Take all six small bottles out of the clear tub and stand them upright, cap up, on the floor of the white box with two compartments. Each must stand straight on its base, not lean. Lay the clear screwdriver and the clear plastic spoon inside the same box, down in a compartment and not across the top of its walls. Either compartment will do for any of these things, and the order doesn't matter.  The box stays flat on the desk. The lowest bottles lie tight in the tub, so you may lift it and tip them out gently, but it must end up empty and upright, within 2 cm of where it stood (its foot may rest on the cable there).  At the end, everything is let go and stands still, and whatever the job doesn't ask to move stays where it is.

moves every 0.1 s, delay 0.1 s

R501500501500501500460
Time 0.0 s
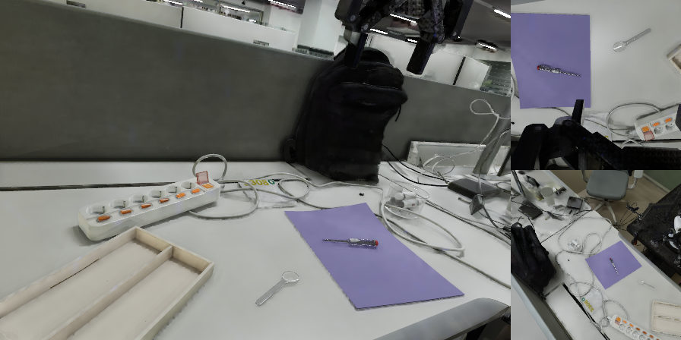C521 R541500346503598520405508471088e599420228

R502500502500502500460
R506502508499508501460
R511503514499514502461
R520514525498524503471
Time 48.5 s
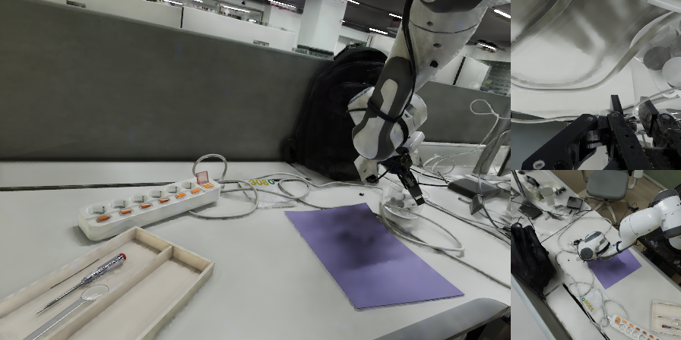C521 R633574439570571496513493599025e568460346

R502502503
R502499502
R501498501
R501497500
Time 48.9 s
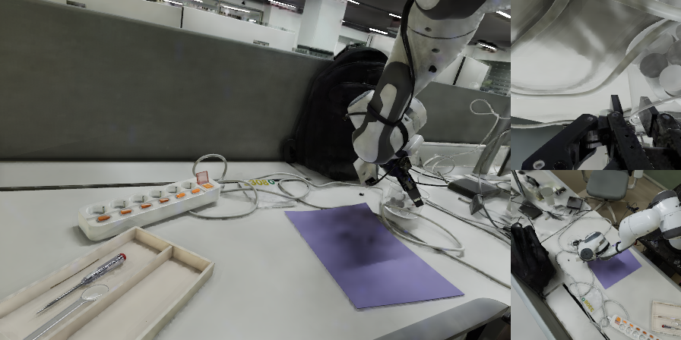C521 R633576440570571497513491599025e568461346

R500498499
hold
hold
hold
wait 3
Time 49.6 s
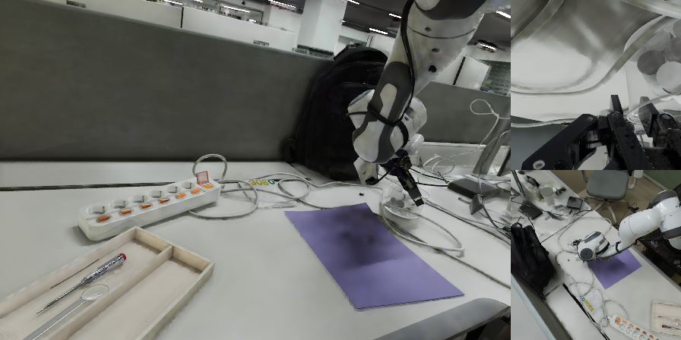C521 R634575440570571498513491599025e568461346

R500500498
R500500498
R500500498
R500500498499501500476
R500500498499501500476
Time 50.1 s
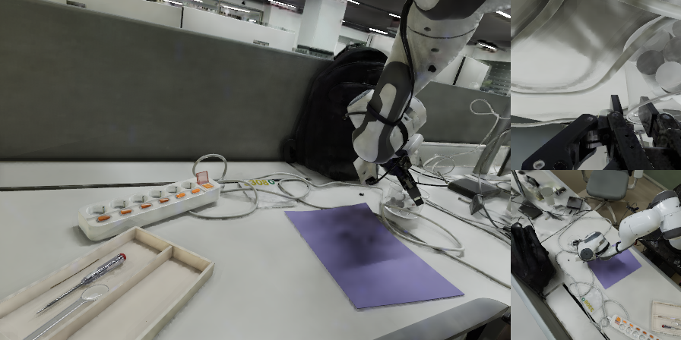C521 R633575440571571498512491599023e568461346

R500500498499501500479
R500500498499501500489
R500500498499501500494
R500500498499501500494
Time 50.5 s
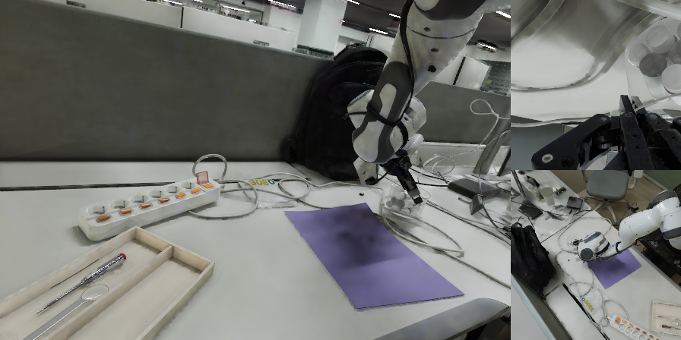C521 R633575440571571498513491599007e568461346

R500500498499500500494
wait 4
R500499499
R500497499
R500489500
R500482500
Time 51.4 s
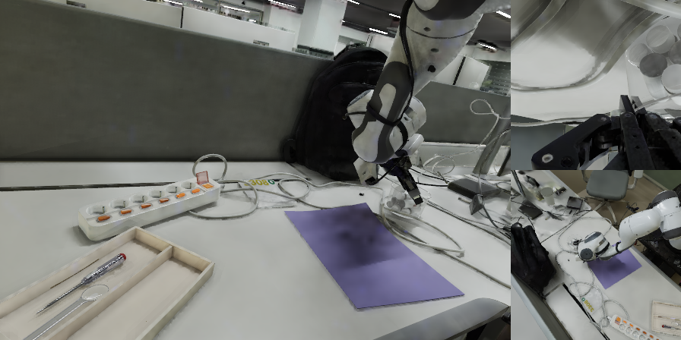C521 R634575440571571497513491599006e568461346

R500469501
R499457502
R497449502
R496446500
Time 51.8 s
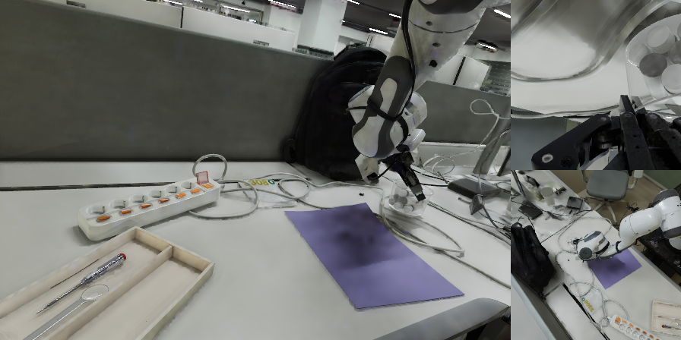C521 R634570440571570496513492599006e568459345

R488453491500501503494
R480461484499502504494
R463471471497504506494
R449477462495506509494
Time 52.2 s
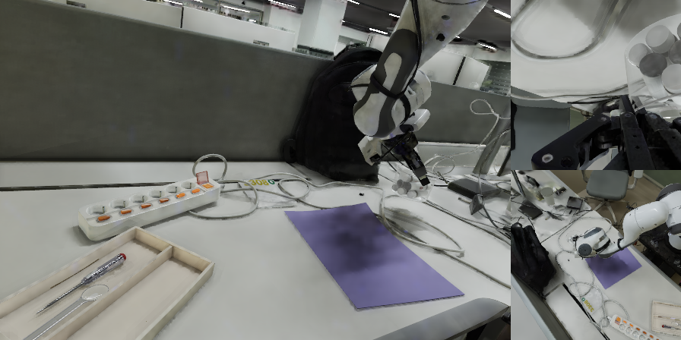C521 R631559438570571493516494599006e567451342

R435481453494507511494
R427481448494508513494
R425479445494509513494
R425478444495510514494
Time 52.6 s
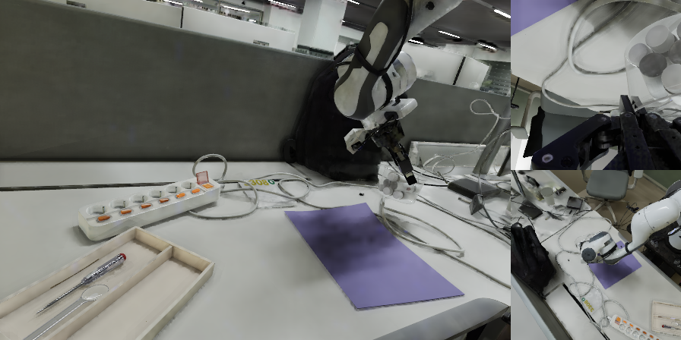C521 R612557425563576481524504597006e563444336

R427478445496510514494
R429479446496511514494
R431480446497511513494
R432481447497512513494
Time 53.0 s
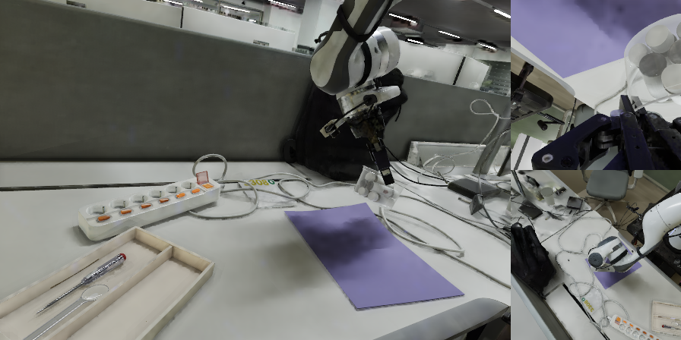C521 R589554408549581468533517593006e561435328

R433482448498512513494
R433482449498512513494
R434482449499512513494
R435482449499513513494
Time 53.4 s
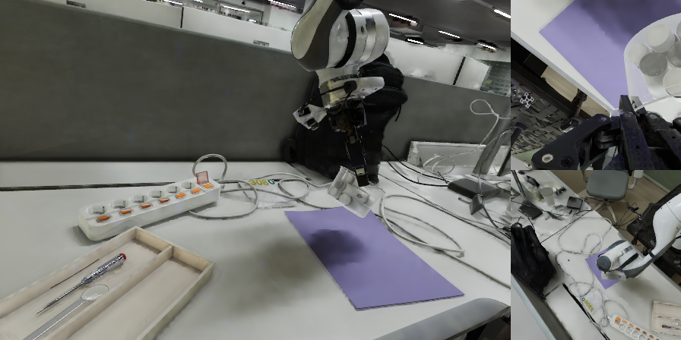C521 R567552392534584458539528588006e560429322

R437484450499513515494
R439486451498513516494
R448492456498512519494
R456497461498512522494
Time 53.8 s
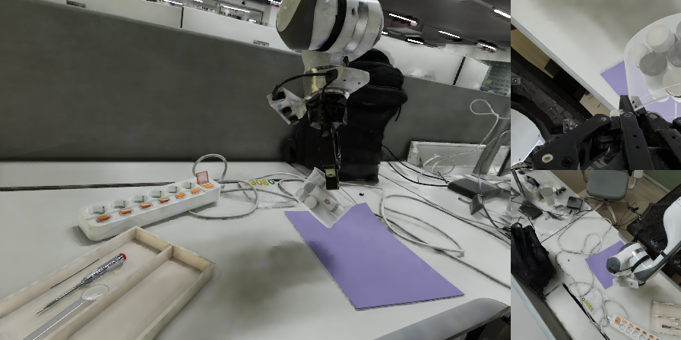C521 R546551375515585449544540580006e561424316

R474506474498509525494
R488512486499507527494
R504517499500506526494
R512520507501505525494
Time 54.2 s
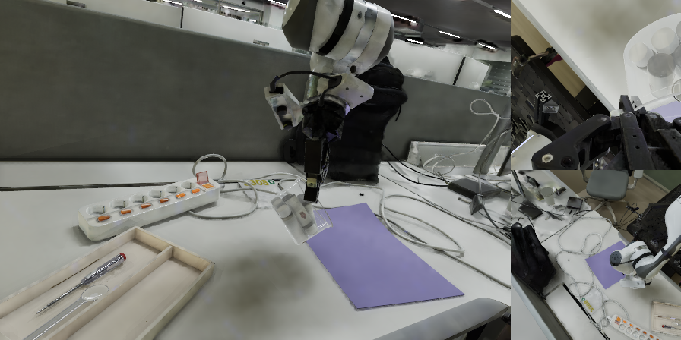C521 R536554364490581442538557573006e564422314

R513519512502503520494
R510518514502502516494
R505513513503501510494
R501508513503501506494
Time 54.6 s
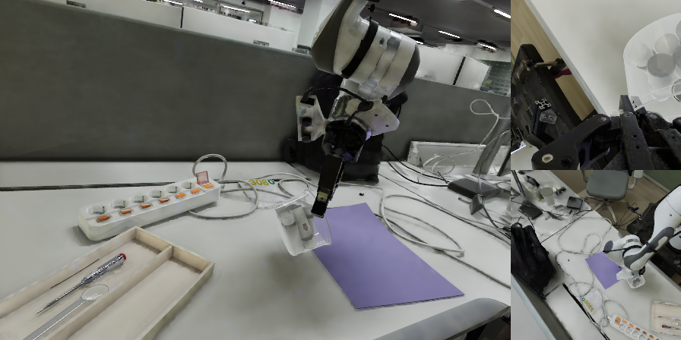C521 R540559363472575440527566570006e567424319

R499503514504501503494
R498500515504501501494
R499499516504502500494
R500499516504502500494
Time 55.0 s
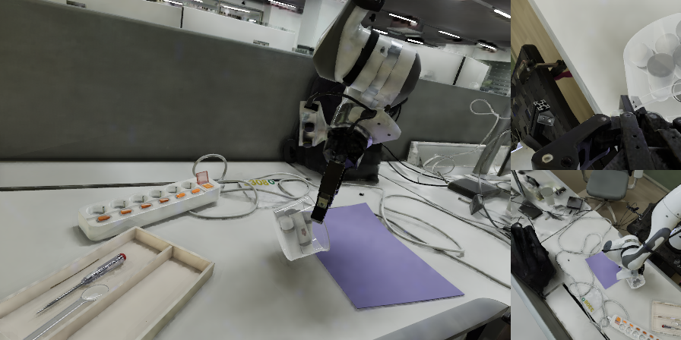C521 R540561363470573439524568570006e568426320

R501499515504502500494
R502499513503502500494
R501499509
R501500504
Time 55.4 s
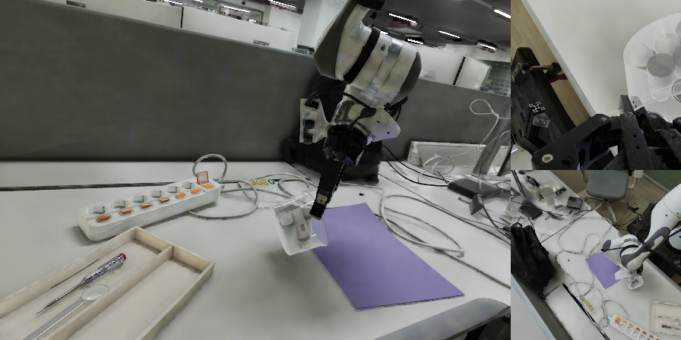C521 R540561366469575442525566571006e568426321

hold
hold
hold
hold
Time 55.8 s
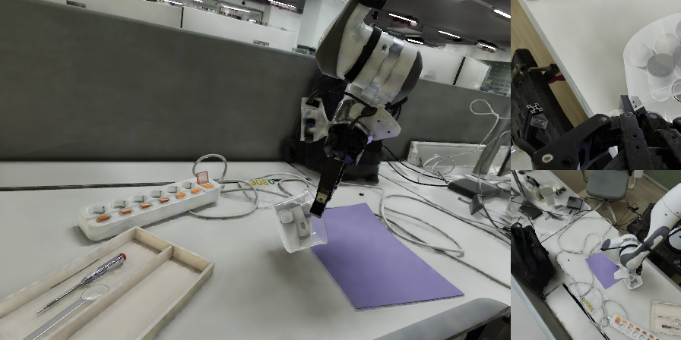C521 R540560367468575442525565572006e569426321

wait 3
R501500500500500501494
R503501500499500505494
R505502501498500508494
R510505501497500515494
R513506501496499520494
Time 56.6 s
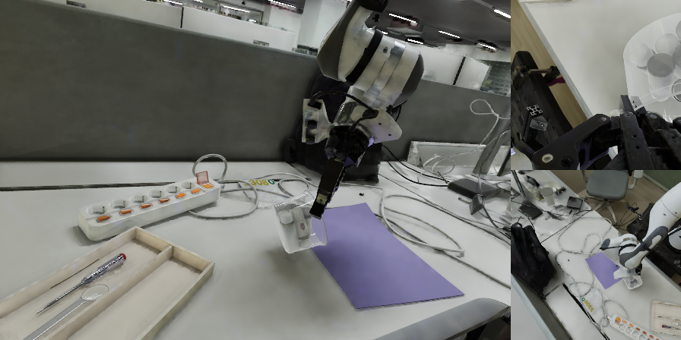C521 R541561367465574443524566571006e569427322

R515506502494498524494
R516506504494498527494
R513503505494498527494
R511500505494498526494
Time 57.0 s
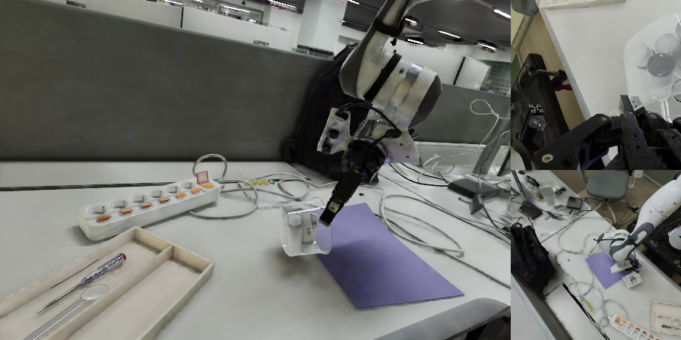C521 R546564367450563440510573568006e575431328

R506498504495497523494
R502496504496497521494
R498495503496497518494
R497494502496497517494
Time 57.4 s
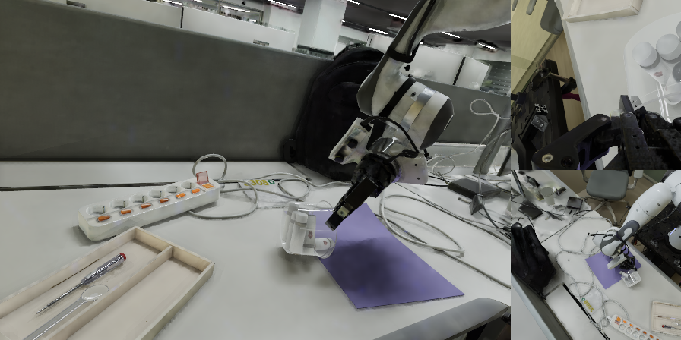C521 R549565368439549438495576565006e580439336

R496495501497497516494
R497495500497498515494
R497495500497498515494
R497495499496498515494
